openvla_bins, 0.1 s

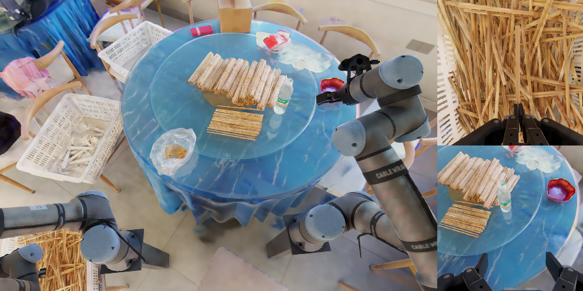R 397 -155 826, -4 3 100, 100 -6 5, 88. L -808 595 1068, 1 49 87, 97 -22 11, 5. Camera 1063, -2 -50 -87

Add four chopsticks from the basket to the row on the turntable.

128 128 128 128 128 128 255 130 108 118 128 128 128 1
